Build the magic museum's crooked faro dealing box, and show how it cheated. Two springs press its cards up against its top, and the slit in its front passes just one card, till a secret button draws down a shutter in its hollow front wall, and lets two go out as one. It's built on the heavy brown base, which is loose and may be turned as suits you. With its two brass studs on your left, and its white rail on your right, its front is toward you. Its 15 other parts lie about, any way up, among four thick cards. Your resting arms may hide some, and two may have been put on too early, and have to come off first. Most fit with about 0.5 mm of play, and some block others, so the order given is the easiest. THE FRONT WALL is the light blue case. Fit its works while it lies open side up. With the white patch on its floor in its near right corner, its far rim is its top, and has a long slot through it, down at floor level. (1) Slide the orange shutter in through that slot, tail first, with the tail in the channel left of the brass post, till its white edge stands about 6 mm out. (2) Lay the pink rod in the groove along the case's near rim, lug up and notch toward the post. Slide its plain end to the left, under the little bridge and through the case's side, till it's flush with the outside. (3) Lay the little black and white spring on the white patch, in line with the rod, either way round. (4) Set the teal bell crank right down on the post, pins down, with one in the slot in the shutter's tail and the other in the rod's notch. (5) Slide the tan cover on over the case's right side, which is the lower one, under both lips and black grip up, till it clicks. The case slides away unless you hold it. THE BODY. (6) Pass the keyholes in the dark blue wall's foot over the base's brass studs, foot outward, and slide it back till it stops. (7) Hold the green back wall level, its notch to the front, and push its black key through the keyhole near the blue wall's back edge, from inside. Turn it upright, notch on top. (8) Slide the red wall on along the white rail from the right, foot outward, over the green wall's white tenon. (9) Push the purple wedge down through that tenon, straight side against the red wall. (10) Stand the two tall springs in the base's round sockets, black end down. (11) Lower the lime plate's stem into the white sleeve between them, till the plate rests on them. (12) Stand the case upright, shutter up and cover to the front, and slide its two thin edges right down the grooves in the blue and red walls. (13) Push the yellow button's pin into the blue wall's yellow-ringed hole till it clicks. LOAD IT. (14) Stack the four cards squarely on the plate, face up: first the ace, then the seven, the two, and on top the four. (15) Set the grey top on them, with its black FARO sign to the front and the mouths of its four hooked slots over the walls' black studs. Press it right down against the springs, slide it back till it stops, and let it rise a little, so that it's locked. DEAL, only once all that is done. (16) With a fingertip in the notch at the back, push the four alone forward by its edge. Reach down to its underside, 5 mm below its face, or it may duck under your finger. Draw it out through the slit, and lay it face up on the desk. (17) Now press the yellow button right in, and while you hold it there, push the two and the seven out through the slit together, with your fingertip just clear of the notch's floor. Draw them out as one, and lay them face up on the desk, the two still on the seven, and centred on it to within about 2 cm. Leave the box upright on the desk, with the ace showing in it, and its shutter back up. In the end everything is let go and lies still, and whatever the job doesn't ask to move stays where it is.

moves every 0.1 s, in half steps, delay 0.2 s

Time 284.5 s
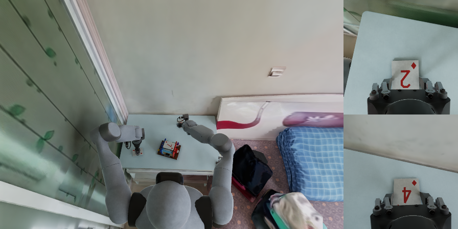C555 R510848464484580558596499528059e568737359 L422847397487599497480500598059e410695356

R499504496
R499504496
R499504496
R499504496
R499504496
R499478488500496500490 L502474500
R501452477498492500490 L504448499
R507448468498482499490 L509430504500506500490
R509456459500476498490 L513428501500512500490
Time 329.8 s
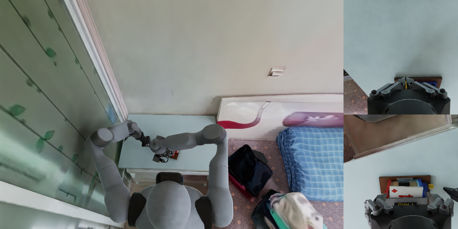C555 R481823386509596527405500531090e553710362 L457839401552584484529500596004e397711354

hold
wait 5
R500506500
R500510500
R500512500
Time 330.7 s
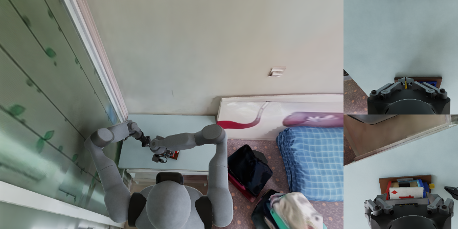C555 R481824386510596527405501533090e552711362 L457839401552584484529500596004e397711354

R500512502
R500512502502500501500
R501510504e509520502
R502512501e511522502
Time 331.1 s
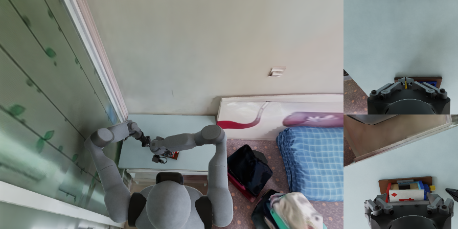C555 R481826386509596527406500533090e552712363 L457839401552584484529500596004e397711354

R502514501
R501510506
R501508506
R503510505 Le490506494
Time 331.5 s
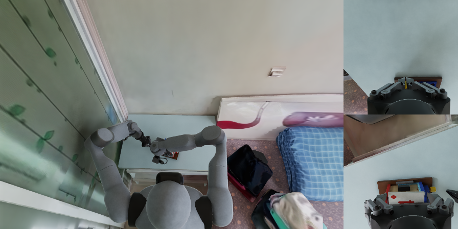C555 R481828386509596527406500533090e553715363 L457839401552584484529500596004e397712353

R503508503500498500479 Le490506494
R500504502500498500479
R500500502500500500485
R500500502500500500488
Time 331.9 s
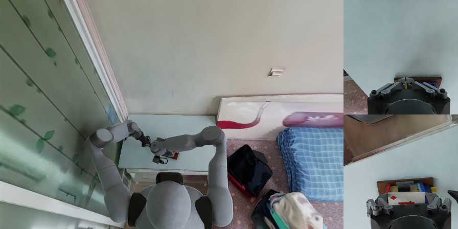C555 R481830386509596527405500532082e553716363 L457839401552584484528500596004e396712353

R500500502500500500488
R500500502500500500488
hold
hold
hold
